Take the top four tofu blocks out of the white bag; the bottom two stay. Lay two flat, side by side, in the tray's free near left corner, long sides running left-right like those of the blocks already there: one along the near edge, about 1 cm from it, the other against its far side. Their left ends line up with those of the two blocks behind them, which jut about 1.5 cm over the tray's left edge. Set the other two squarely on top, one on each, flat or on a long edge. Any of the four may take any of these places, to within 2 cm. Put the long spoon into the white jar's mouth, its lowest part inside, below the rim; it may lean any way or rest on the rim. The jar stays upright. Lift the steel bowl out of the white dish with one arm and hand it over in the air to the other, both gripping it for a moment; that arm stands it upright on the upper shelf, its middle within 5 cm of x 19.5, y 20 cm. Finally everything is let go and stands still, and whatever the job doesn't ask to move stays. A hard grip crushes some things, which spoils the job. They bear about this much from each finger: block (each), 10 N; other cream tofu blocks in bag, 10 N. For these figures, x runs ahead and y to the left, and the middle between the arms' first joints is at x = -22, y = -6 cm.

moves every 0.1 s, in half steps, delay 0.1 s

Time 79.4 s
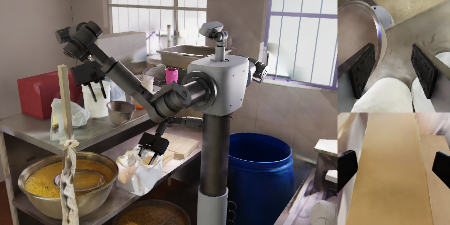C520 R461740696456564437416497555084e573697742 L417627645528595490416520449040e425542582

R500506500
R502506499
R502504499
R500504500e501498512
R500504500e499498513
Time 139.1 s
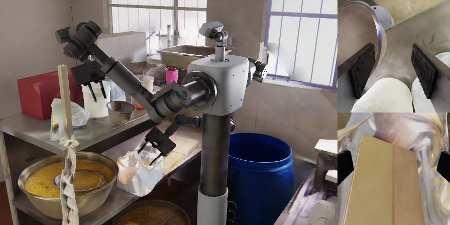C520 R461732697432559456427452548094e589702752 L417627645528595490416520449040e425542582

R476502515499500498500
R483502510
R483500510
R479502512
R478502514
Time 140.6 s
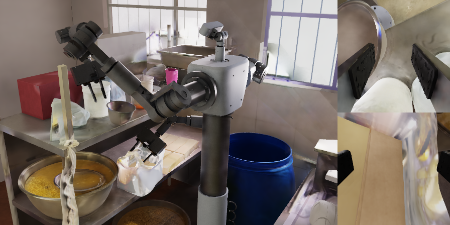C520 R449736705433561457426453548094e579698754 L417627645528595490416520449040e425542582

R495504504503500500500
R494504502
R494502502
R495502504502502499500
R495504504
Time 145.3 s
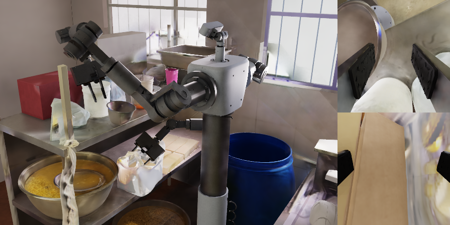C520 R446744705431563465429448547094e578698750 L417627645528595490416520449040e425542582

hold
hold
hold
hold
R498494501504502502500
R497488502505502504500
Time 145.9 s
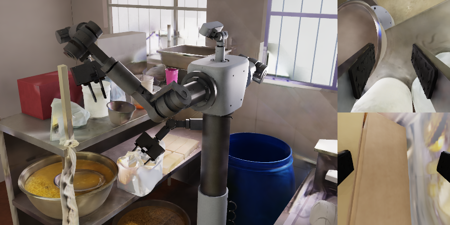C520 R447744705431563464428449547094e578698751 L417627645528595490416520449040e425542582

R495492504504502505500
R492496506502502503500
R491496504504500502500
R492494503
R495500504
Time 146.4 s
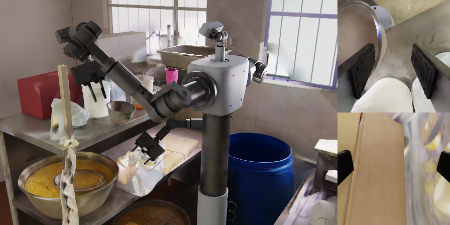C520 R446743706430563467430446546094e579698750 L417627645528595490416520449040e425542582

R497506502
R497504500
R499504498
R500506500
R500506500
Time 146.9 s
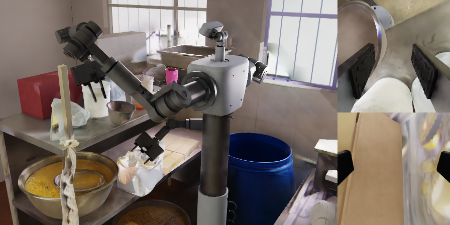C520 R445744707429563467430445546094e578698750 L417627645528595490416520449040e425542582

hold
R500502500
R502504499499500498500
R503504500
R504504499498500497500
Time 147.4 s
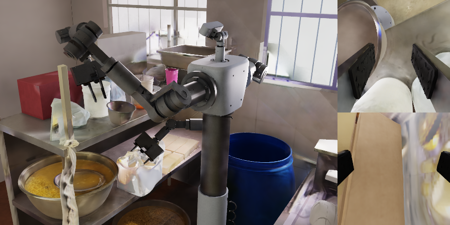C520 R445744706429562467430446547094e578698750 L417627645528595490416520449040e425542582

R505504496495500496500
R503504498495500496500
R503504498496498495500
R505504496496498495500
R506502495
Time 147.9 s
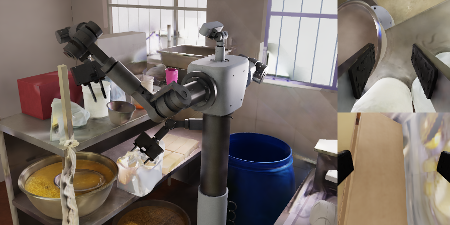C520 R445744706431563465429449548094e577698751 L417627645528595490416520449040e425542582

R508502497496500498500
R506504498495498496500
R505504496496498495500
R503502498
hold
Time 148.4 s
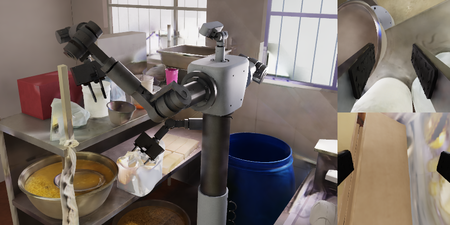C520 R446744706433564462427452549094e577697752 L417627645528595490416520449040e425542582

hold
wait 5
R498490501496500501500
R494478505493498500500
R497468502489496498500
R498460501486494498500
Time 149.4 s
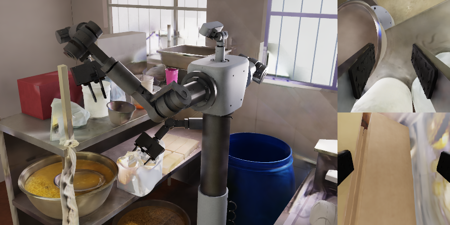C520 R447744705435563458425455549094e577697753 L417627645528595490416520449040e425542582

R517456490480494497500
R538456477475494493500
R535476480483496493500
R525494484490500493500
R524500485493500493500
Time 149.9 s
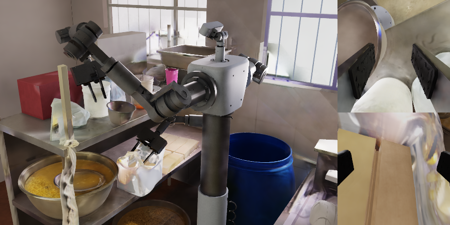C520 R453734702440559445421468552094e578697757 L417627645528595490416520449040e425542582

R524500485493500493500
R522500486493500493500
R516500488495500494500
R516502488
R519504486498500497500
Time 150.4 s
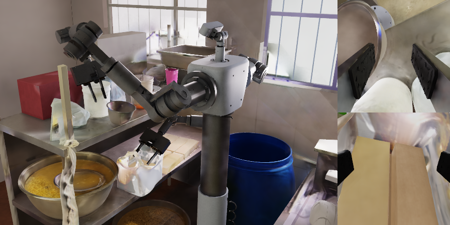C520 R458734699443559442419474553094e580698757 L417627645528595490416520449040e425542582

R523506484
R522506486498500497500
R521506488
R518504487498502497500
R516504488
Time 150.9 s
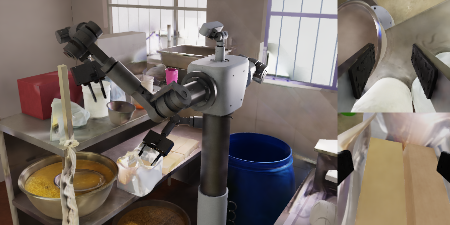C520 R464736695445560442419477553094e584699756 L417627645528595490416520449040e425542582

R508502494
R503508498502500499500
R500514500503500498500
R499514498
R499512498502502499500
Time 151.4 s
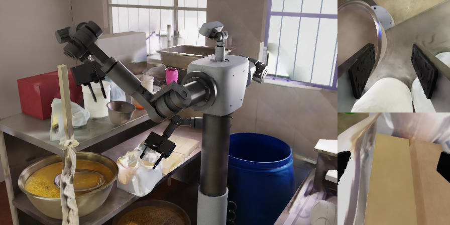C520 R466739694446561442418478553094e586700755 L417627645528595490416520449040e425542582

R500510500
R502508499500502497500
R499508498
R499508498
R500508500502500499500
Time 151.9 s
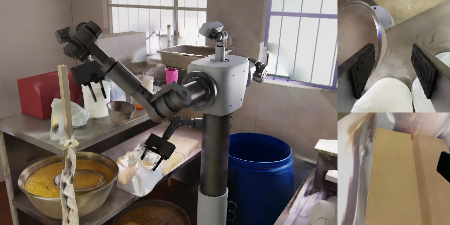C520 R466742694446563444419479554094e585700754 L417627645528595490416520449040e425542582

R499506498
R499504498
R500504500
R499504498502502499500
R499504498
